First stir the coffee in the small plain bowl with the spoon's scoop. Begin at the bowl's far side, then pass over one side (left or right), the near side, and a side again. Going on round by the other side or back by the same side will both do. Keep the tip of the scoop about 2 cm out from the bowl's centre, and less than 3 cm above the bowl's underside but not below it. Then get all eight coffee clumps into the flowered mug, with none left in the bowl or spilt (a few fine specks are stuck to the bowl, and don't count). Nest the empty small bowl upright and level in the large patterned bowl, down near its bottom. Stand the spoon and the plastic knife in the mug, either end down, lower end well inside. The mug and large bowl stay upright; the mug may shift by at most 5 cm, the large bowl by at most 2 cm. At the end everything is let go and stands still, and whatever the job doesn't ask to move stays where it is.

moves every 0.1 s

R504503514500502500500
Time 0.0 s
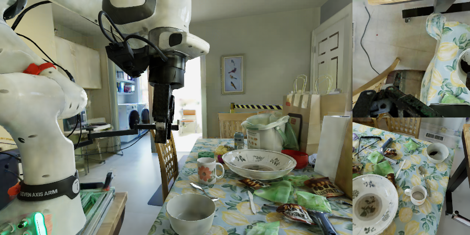C506 R491526346490599487504514599088e383425370

R508507528501504500500
R509508535501505500500
R512513541502508500500
R514516543503511500500
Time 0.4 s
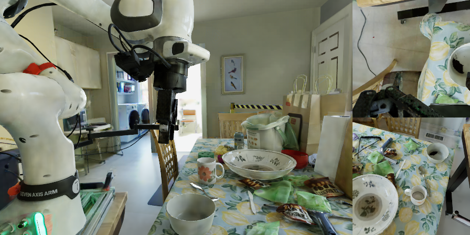C506 R492528355489599488509513599088e386424369

R516519545503513501500
R514516536503511501500
R515518536503512501495
R516519538503513501495
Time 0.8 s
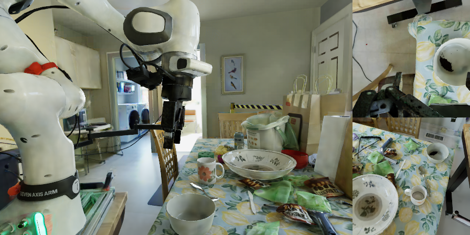C506 R495534366487599492520511597085e393421369

R516521542503515501495
R514518536503512501500
R514519537503513501487
R515521539504514501487
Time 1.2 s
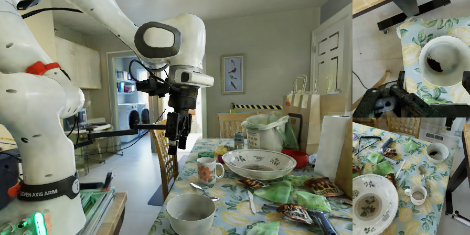C506 R498539376485599496531508595075e401419370

R516523543504516501490
R513519536503513501500
R513521537503514502488
R514522539504515501488
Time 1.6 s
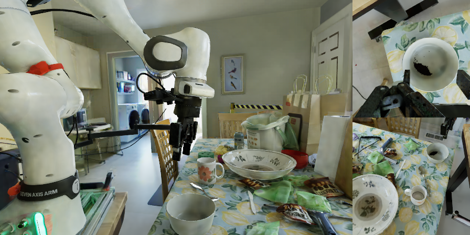C506 R501545386484599501544506590062e410417371

R516524543504517501490
R513520536503514501500
R513521537503514502487
R514523539504515502487
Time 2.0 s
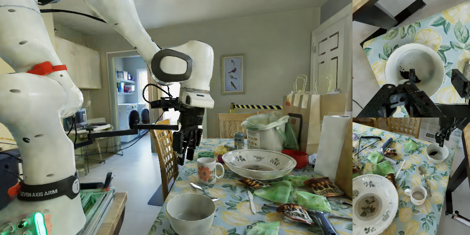C506 R504552396483598506555505583050e420417372

R515525543505517501490
R512522536504514501500
R512523537504514502495
R513524539504515502495
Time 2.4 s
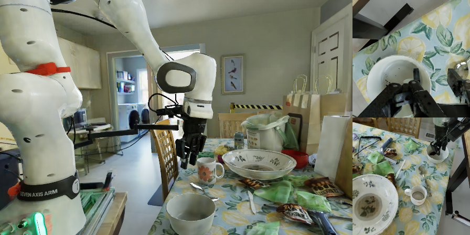C506 R506558406483598512566502575042e430418373

R514526543504517502495
R512522536503514501500
R512524537503514501500
R513525538504515501500
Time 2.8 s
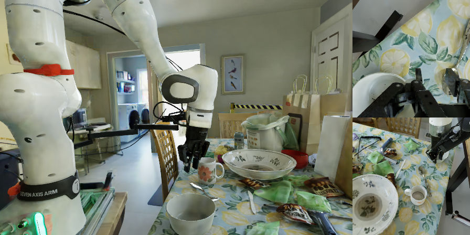C506 R509565416484597516576501565039e439420375

R513527542504516502500
R511523536503513502500
R511525536503513502500
R512527537503513501500
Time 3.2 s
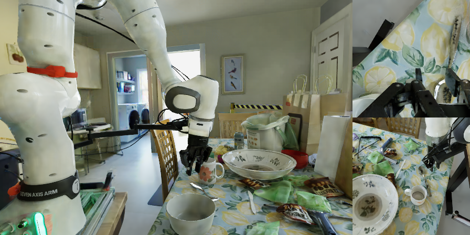C506 R512572425485597521583501556039e449424378

R512527537504513501500
R511526534503512501500
R509524529503510501500
R508520523502508501500
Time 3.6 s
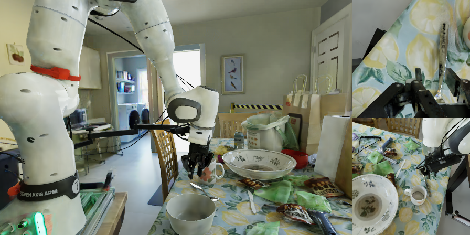C506 R514579434487596524588500548039e458428380

R506517519502506501500
R505514516501505500500
R504511513501505500500
R503509512501504500500
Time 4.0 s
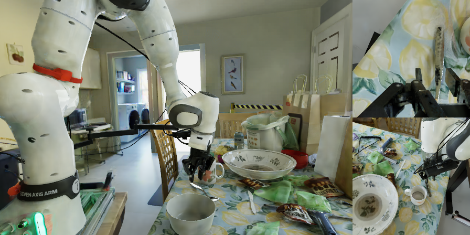C506 R515584437487596525589501545039e463431382

R503508511501504500500
R504508511501504500500
R503508511501504500500
R503505509501503500500
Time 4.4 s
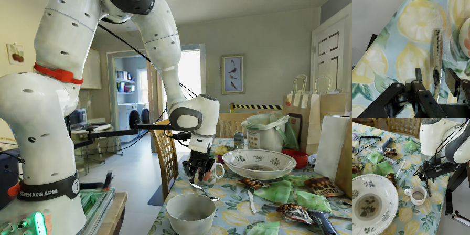C506 R515586439487596526590501544039e465433383

R502503507501503500500
R502501505
R502500504
R502499504
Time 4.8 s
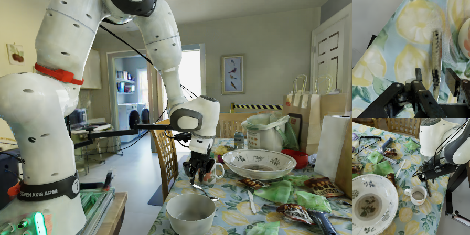C506 R516587439487596526590501543039e466434383

R501499504
R501500504
R500500503
hold
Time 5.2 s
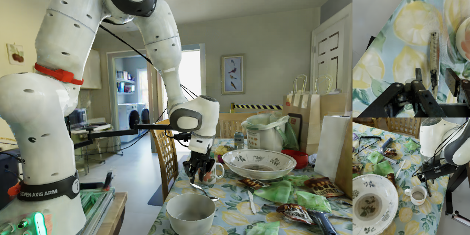C506 R516586440487595527591500541039e466434384

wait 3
R502504499
R503510499
R503511499
R503514499
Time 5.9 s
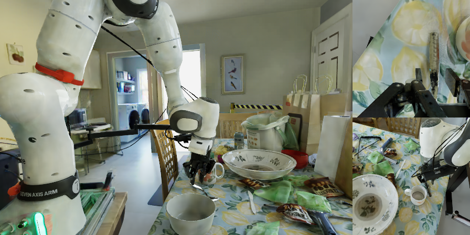C506 R516588441488595527591500541039e467435384

R503515498500500500500
R504515498
R504516497
R504515496
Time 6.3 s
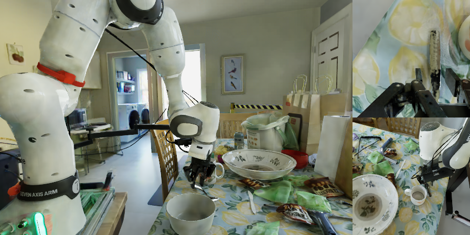C506 R517592441488595527592500540039e470438385

R504514495
R503511496
R503509496
R503507497
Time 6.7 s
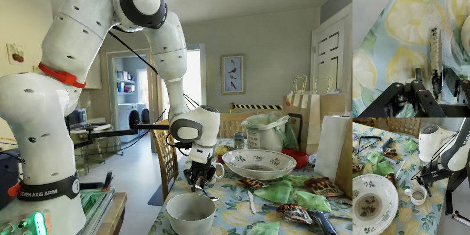C506 R517595441488595527592501539039e472440385

R502506497
R502507497
R501508497
R501509497
R501509498
R501510498
R501510498
R501510498500498499461
R501510498500498499461
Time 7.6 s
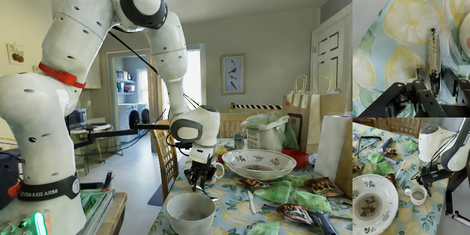C506 R518595441489595528592500539031e472440385

R500511497500498500464
R497511496500498501474
R500500500500500500500
R500500500500500500504
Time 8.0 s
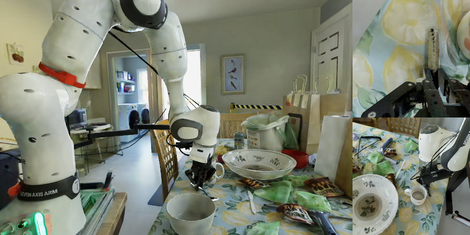C506 R518595441489595528592499538015e472440385

R500499500
hold
hold
R499499500500500500481
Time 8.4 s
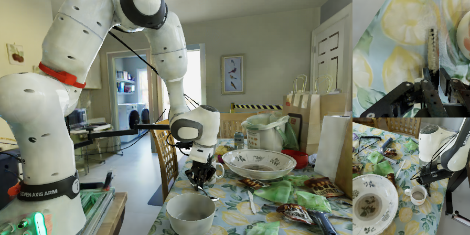C506 R518595441489595528592499538018e472440385

R499500500500500500481
R499500500500500500484
R499500500500500500485
R499500500500500500485
hold
hold
hold
hold
hold
R499501500
R499503500
R499504501
R500500500
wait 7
R500486500501500501490
R500472500502500501490
R504453493510500504490
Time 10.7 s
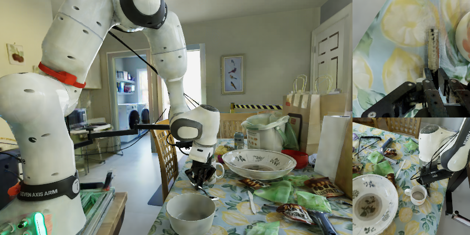C506 R518594443489595529593499538015e471439384

R508436486517499507490
R512428471522498510490
R516428460524498510490
R514434456525498510490
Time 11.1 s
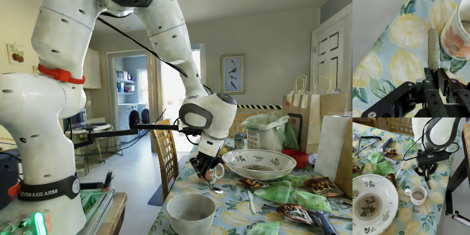C506 R521577436480585548593501538015e467433372

R510440459526497510490
R504445462526497510490
R501447463527497510490
R498449462527498510490
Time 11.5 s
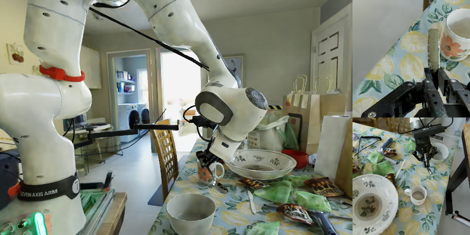C506 R523563425469567568592502540015e464430362

R496450460527498510490
R491451458527499510490
R487453458527499511490
R480456458527499511490
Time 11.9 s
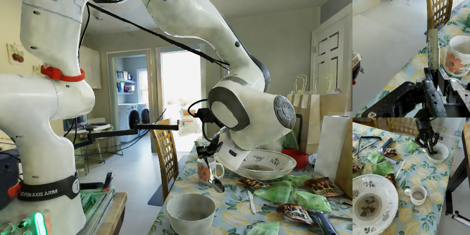C506 R519550413463543582591501541015e463431353

R474458457527499511490
R473468463523499509490
R475477469518499507490
R478485476513498505490
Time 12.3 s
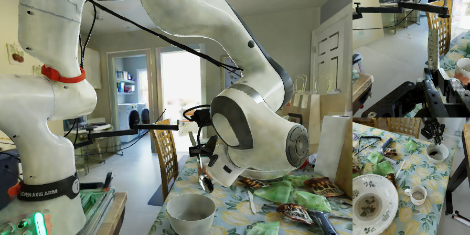C506 R512542403461521590592500540015e464434345

R479489481510497504490
R482491485506497503490
R484495486504497502490
R486498487503497502490
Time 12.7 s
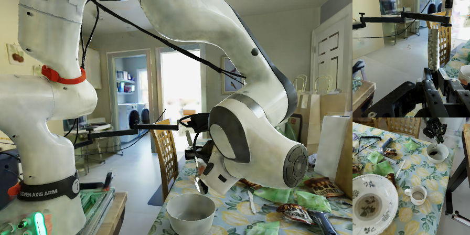C506 R510542402461513591592499540015e466436342

R486500487502497502490
R486502486502497502490
R486502486502497501490
R487502486502497501490
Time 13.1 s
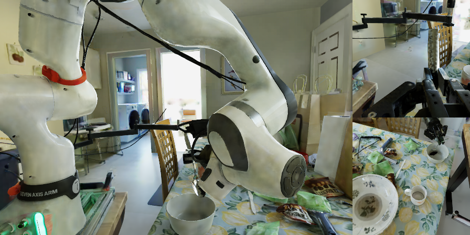C506 R508544401460511591592500540015e467438341

R489500487502497501490
R490497487501497501490
R492496487
R493494487
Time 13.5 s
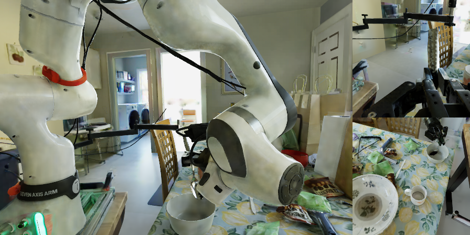C506 R507545401460510591591500540015e468439340

R493494487
R493494487
R495494489
R497494492
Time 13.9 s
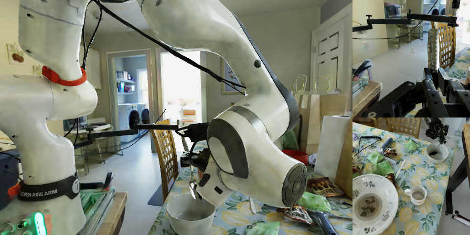C506 R506545399458509590591500542015e468439339

R498496497
R499497500
R499498502
R499499502
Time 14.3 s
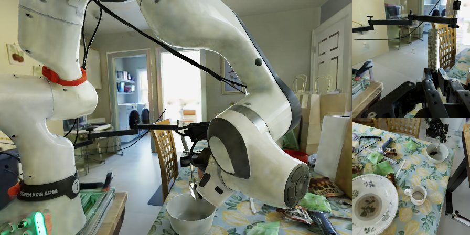C506 R506544398458509590591500542015e467439339

R499499502
R499500502
R499500502
R498501502
R498501502
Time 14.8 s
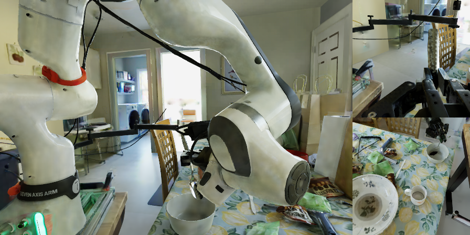C506 R506544398457510590590499543015e467438339

R499501502
hold
hold
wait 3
R501515500
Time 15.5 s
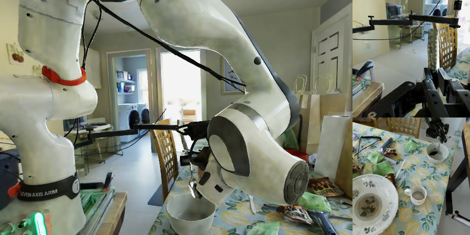C506 R505544398457510590590500543015e467439339

R501529500
R501541500
R502549500
R503545501503499499490
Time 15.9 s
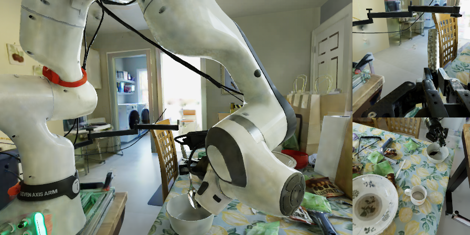C506 R504552399458512590591502542015e470442338

R505537501504499499490
R506528503504499498490
R507523504503499498490
R504517507502499498490
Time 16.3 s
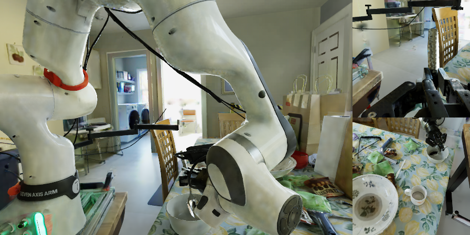C506 R504559400457510590590502543015e474447336

R502513510502499498490
R499510512502500498490
R497508513502500497490
R493507513502501498490
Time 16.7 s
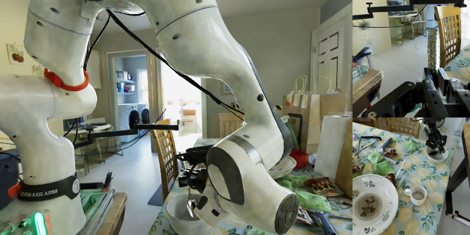C506 R503560402456511589590502544015e476448337

R491506513502501498490
R489504511502502498490
R489503509502503498490
R488502505502503497490
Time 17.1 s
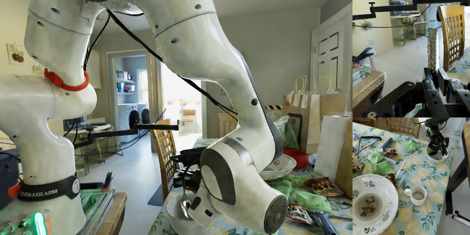C506 R499562404455510588589502545015e476447337

R489500502502503497490
R490499498502503497490
R490499494502503497490
R492500490501504498490
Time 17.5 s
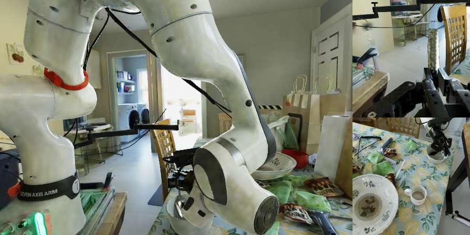C506 R495562404454510588589502546015e475446338

R493500487501503498490
R495500485501503498490
R496500483502502497490
R498499482502501497490
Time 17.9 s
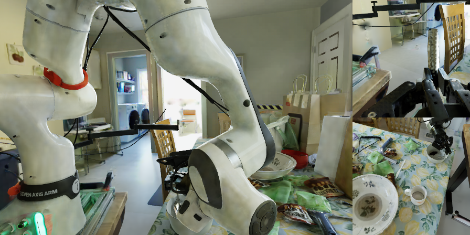C506 R494562401457511589590502543015e473445337

R500499482502501498490
R504498483503500498490
R507497483503500498490
R512497485503500498490
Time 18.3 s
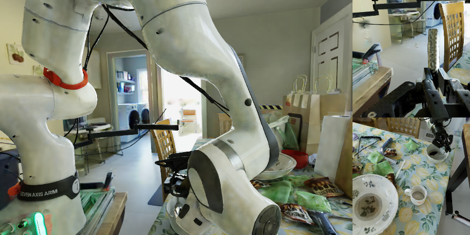C506 R494562397457512590590502543015e473445336

R514497487503500498490
R516498490503500499490
R517499492504499500490
R518500496504499500490
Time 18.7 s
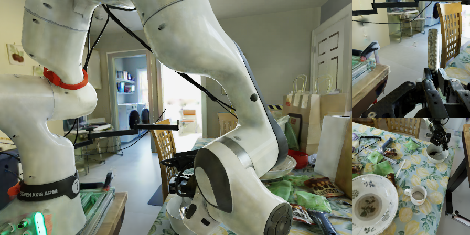C506 R498561395458513590590500543015e473445336

R518501499503499501490
R517496503503499501490
R515491507503499502490
R512480507503499502490
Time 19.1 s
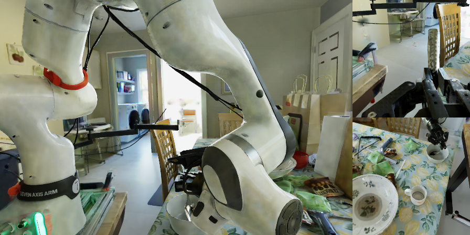C506 R501559395457513589590500543015e473445336

R510471505503500501490
R508453503
R508436502
R507447502
